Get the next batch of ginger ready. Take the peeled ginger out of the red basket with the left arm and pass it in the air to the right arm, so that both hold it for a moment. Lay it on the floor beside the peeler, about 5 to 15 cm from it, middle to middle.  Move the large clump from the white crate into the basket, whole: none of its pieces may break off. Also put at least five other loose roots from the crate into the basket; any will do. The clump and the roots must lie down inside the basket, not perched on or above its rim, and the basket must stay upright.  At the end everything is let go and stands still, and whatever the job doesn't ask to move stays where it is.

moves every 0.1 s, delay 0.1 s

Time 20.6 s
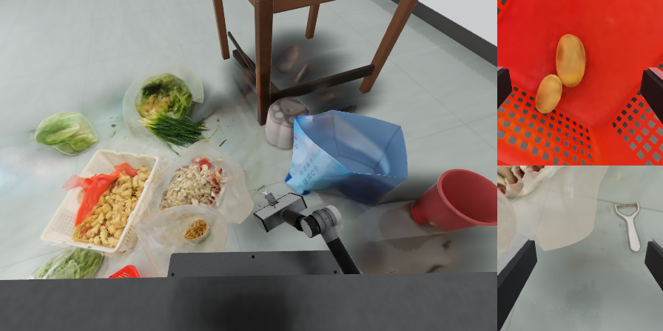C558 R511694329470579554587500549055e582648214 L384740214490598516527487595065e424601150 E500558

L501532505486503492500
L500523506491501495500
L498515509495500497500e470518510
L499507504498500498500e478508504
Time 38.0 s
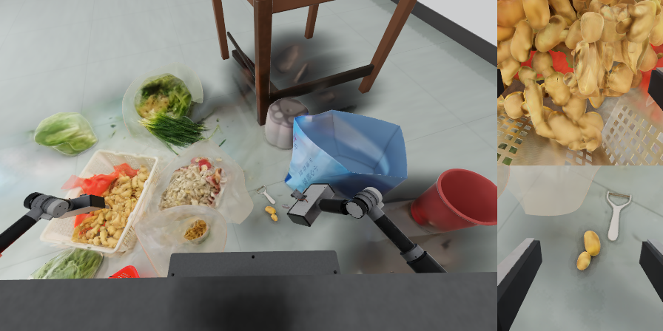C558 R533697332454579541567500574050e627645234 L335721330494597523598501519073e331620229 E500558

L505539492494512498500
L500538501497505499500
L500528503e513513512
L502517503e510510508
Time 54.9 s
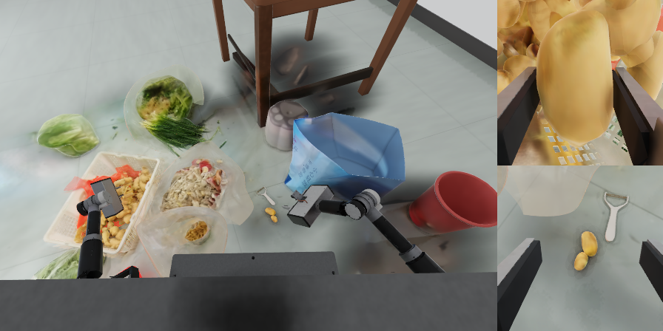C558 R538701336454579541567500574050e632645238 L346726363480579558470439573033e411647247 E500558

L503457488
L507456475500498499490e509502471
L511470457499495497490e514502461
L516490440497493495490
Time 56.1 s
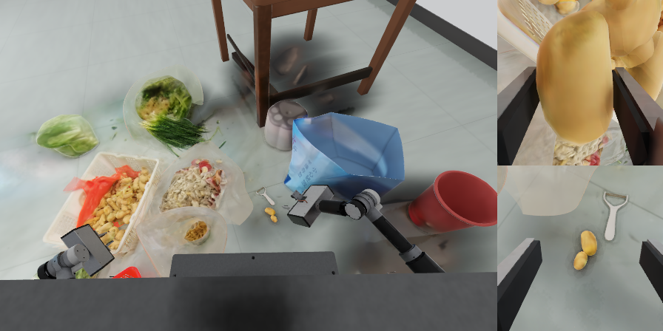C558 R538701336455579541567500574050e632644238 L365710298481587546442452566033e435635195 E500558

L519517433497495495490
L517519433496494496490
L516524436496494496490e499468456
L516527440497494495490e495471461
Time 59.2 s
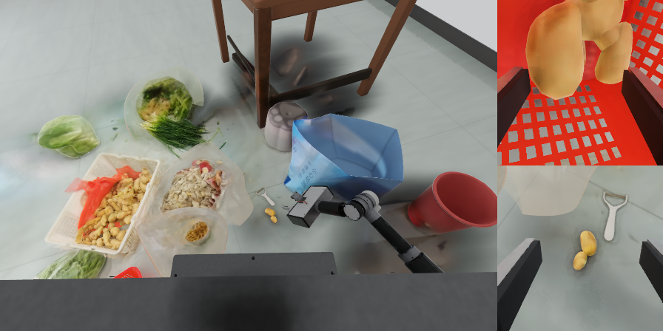C558 R535703332454579541566499575050e629645235 L375753250485591539428463559046e422624166 E500558

L502448495498510504500e488470467
L494452512498512505516
L488458529498512505516
L481470545498514505500
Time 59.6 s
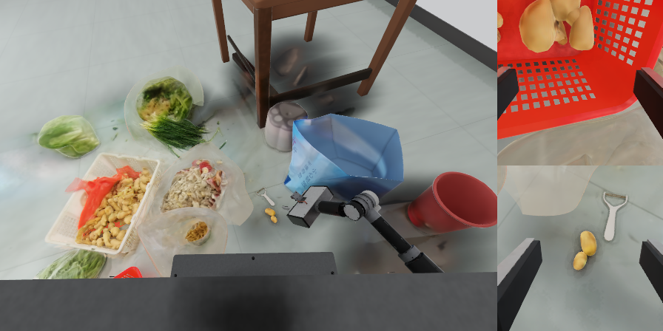C558 R535703332454579541566499575050e629645235 L374733251485592537439462569060e417617157 E500558

L477479556498516506500e444523519
L474483562499515507500e443527529
L475485563500513506500
L474487564500513505500
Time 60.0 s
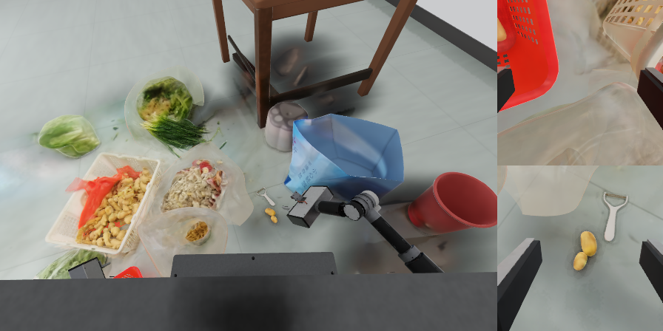C558 R535703332454579541566499575050e629645235 L362723278485591538461459583062e394627167 E500558

L474490563499513505500
L473493562498514506500e457520552
L473495563498515507500e461516556
L473496565499514506500
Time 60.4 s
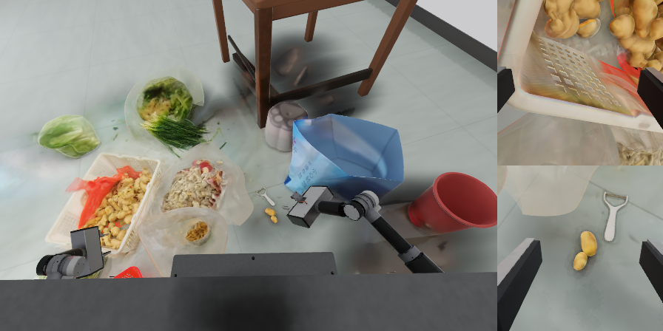C558 R535703332454579541566499575050e629645235 L353721300486592538480460590062e376634185 E500558

L473497564499513506500
L474498563499514506500
L474500564498516507500
L475510558498513506500e480498560
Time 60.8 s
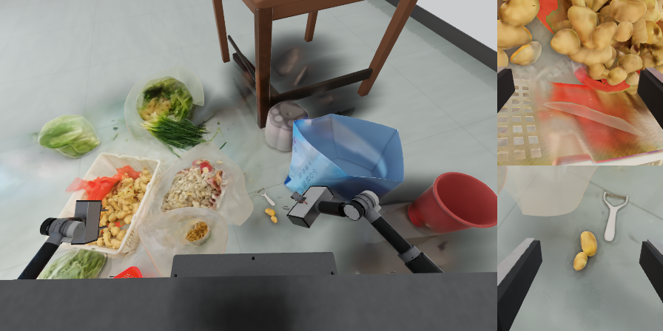C558 R535703332454579541566499575050e629645235 L340722329486592538507463593062e359636212 E500558

L478518553499510505500e492499556
L485530542500507503500
L489541532500505502500
L493538523499503501500
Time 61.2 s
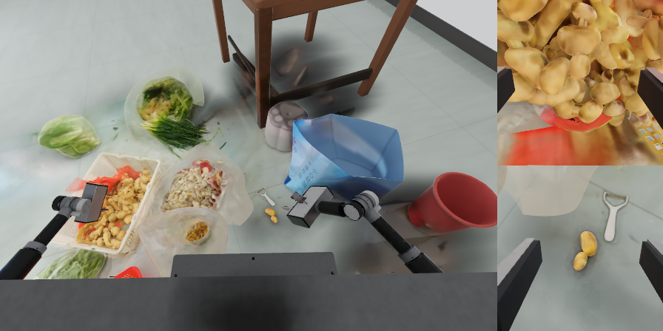C558 R535703332454579541566499575050e629645235 L332735347486591539520464591062e355636234 E500558

L496534517499502501500
L497523510
L499514507500501500500
L500504505
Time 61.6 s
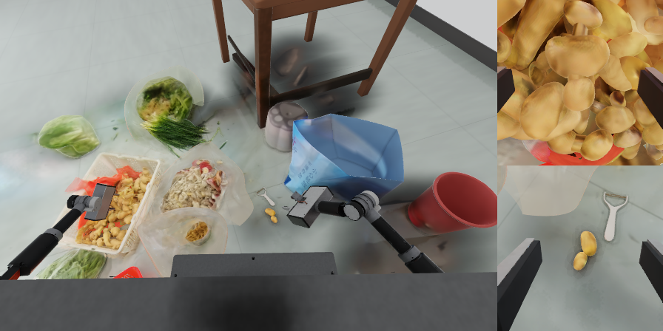C558 R535703332454579541566499575050e629645235 L330747352486591538522465591062e358636245 E500558

hold
hold
hold
L500503502
L499505503
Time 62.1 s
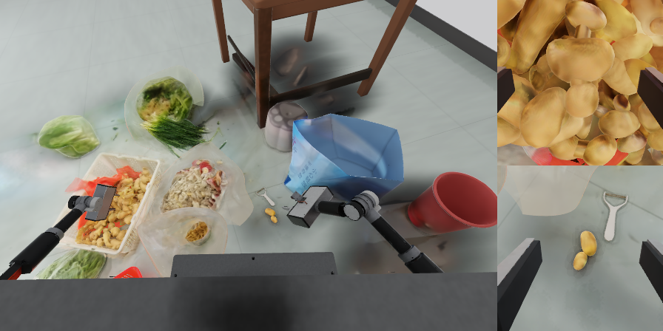C558 R535703332454579541566499575050e629645235 L330747352486591538523465591062e358636247 E500558

L499508505
L499510506500501501500
L499511507
L499511506
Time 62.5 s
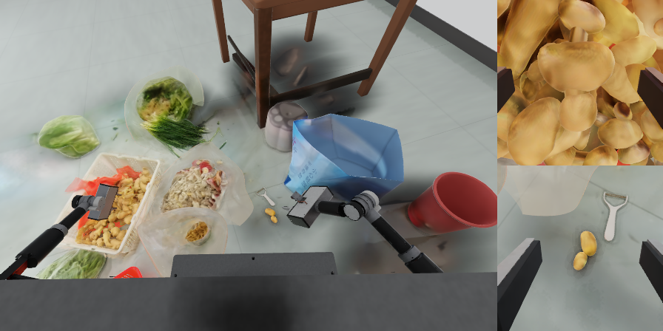C558 R535703332454579541566499575050e629645235 L330751354486591538523466591062e359636251 E500558

L498511506
L498511506
L499508505
L500506504
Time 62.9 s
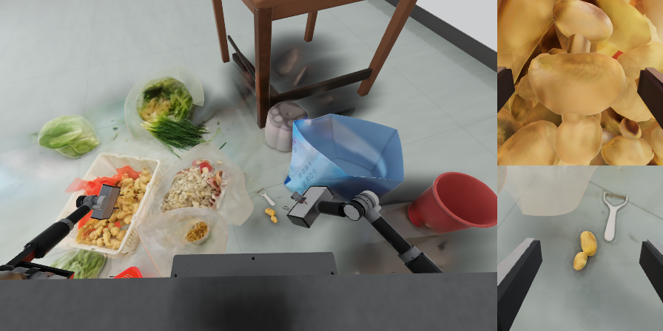C558 R535703332454579541566499575050e629645235 L329756357485591538524466591062e362635259 E500558

L500503502500500500492
L500500501500500500492
L500500500500500500483
L500500500500500500483
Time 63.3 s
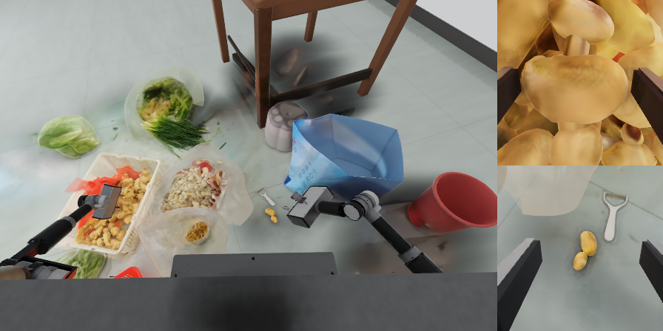C558 R535703332454579541566499575050e629645235 L328758356485591538524466591048e362634261 E500558

L500499501500500500483
L500499500500500500483
L500500500500500500492
L500500500500499500492
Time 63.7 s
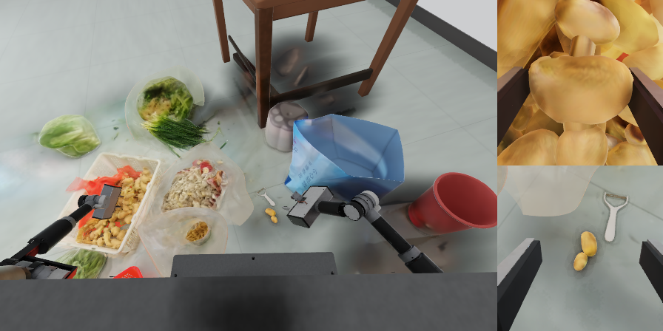C558 R535703332454579541566499575050e629645235 L329758357486591538525466591046e362634261 E500558

L500495500500500500492
L501491498
L502485498
L501481496
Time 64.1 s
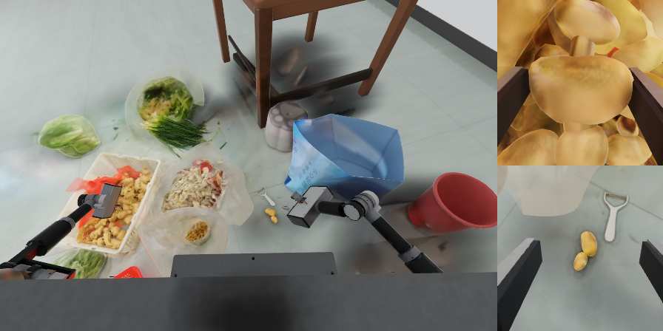C558 R535703332454579541566499575050e629645235 L330754357486591538524466591046e361635257 E500558

L502477495
L502474494
L502473493
L502471493
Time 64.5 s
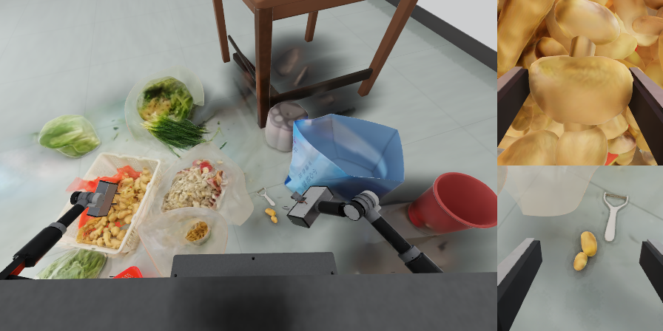C558 R535703332454579541566499575050e629645235 L331745356486591538524466591046e358636249 E500558

L501478495
L500486497e501502490
L500494498e503502495
L501498500
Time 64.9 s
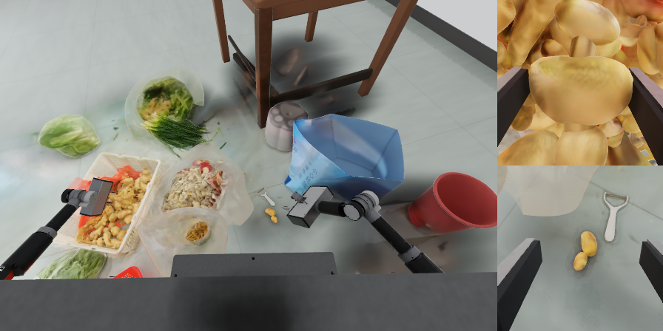C558 R535703332454579541566499575050e629645235 L331736354485591538524466591046e356636243 E500558

hold
hold
hold
L500493500500500500460
L500488500
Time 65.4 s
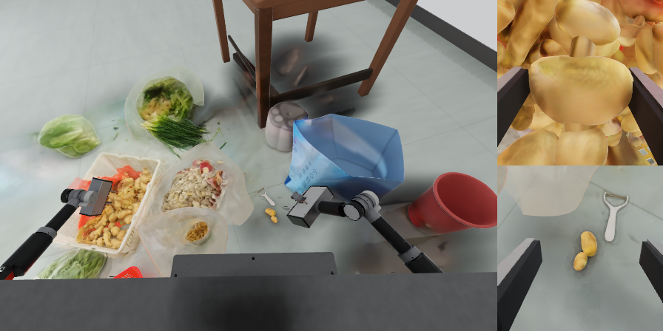C558 R535703332454579541566499575050e629645235 L332735354486591538524466591046e355635242 E500558

L500475500
L499463500499501501490
L501456491
L503451482499501502490
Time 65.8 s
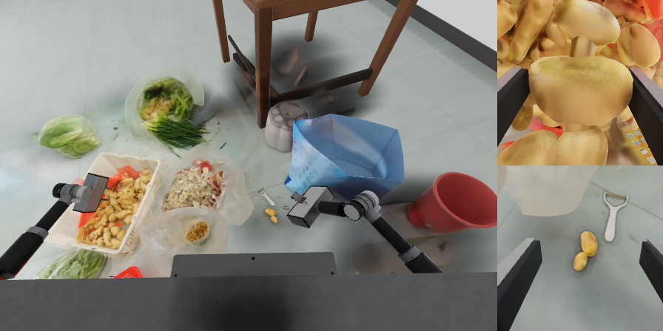C558 R535703332454579541566499575050e629645235 L332721353485592537526467591046e352634236 E500558

L507465462496504505490
L510482445493507507490
L514492435493507506490e503499449
L513499432494506506490e509499445
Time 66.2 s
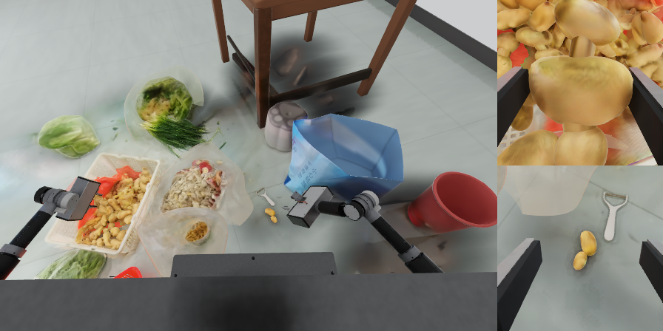C558 R535703332454579541566499575050e629645235 L336710332480593531535477591046e348631219 E500558

L515501433494505506490
L515503430493505505490
L515502430493506505490
L514502430493506506490e516488447
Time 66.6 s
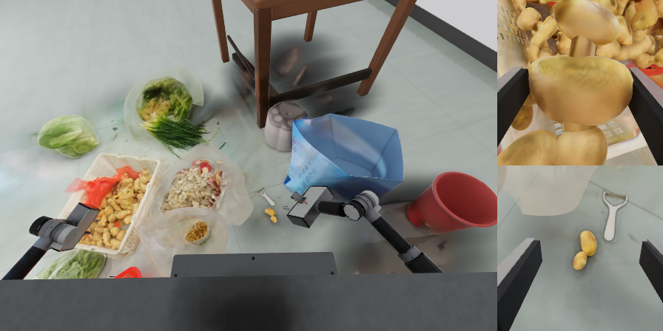C558 R535703332454579541566499575050e629645235 L342710303474593525544489589046e353628197 E500558

L515505430493506506490e522488447
L514509431493505506490
L515513431493505505490
L515516431494505505490
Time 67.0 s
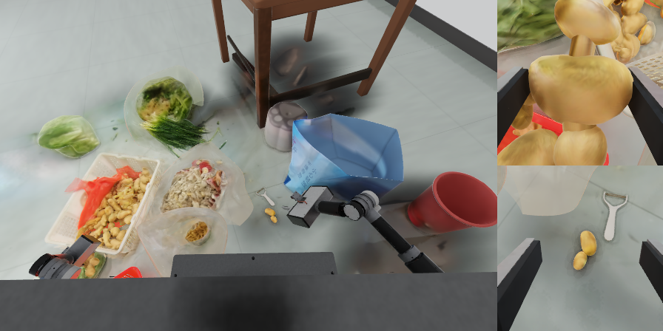C558 R535703332454579541566499575050e629645235 L347713278468593519551500586046e359623178 E500558

L514517432494505505490e529479455
L515519431493505505490
L513524439493505505490
L512529447493505505490
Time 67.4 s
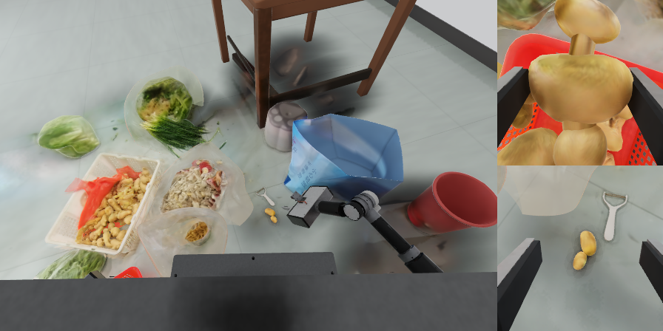C558 R535703332454579541566499575050e629645235 L354722248461591513558514580046e371615161 E500558

L508537463496503504490
L506544477498501501490e522511501
L503547490e519519511
L500548498499501501490
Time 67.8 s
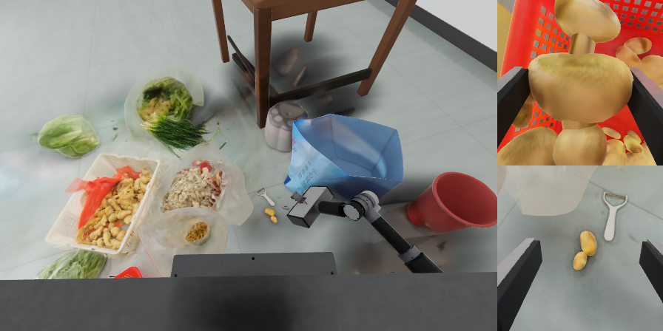C558 R535703332454579541566499575050e629645235 L358741237459590510560519578046e379617159 E500558

L500540501
L500532501
L500522501499500501490
L500515501
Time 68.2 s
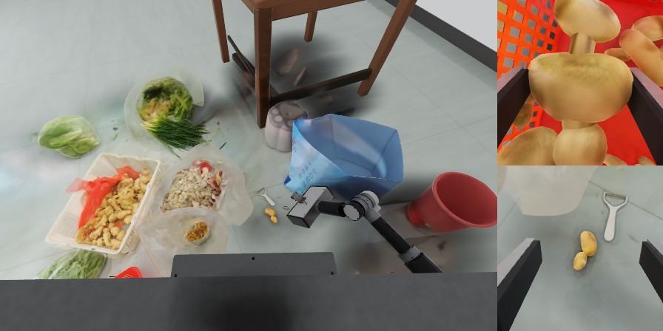C558 R535703332454579541566499575050e629645235 L357754236457590510561520577046e382624165 E500558

L501513501
L500513501
L500511501
L500510501
